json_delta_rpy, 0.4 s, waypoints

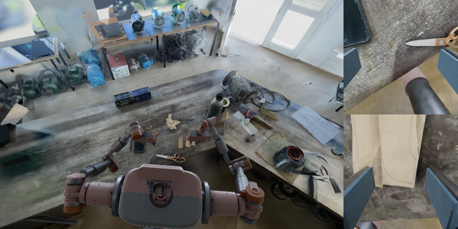R 486 -189 28, -2 15 -99, 14 -98 -16, 48. L 391 143 171, 4 -18 -98, -12 -98 18, 78. Camera -128 -39 1388, 53 3 -84, 7 -100 1

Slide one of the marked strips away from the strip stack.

{"right": {"position": {"x": 0.0, "y": -0.2, "z": -12.7}, "rotation": {"roll": 0.0, "pitch": 0.1, "yaw": 0.0}}, "left": {"position": {"x": -0.2, "y": 0.0, "z": -0.2}}}
